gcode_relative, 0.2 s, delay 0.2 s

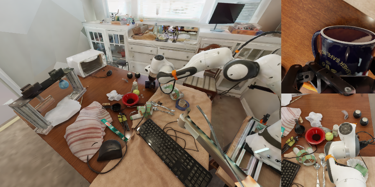R 837 148 48, 30 -8 -95, -76 58 -29, 83. Camera 255 718 677, 58 -45 -68, -62 -79 0

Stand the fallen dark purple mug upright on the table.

G91 G1 X-0.2 Y-1.0 Z-0.5 A0.0 B0.2 C8.3 S65.1
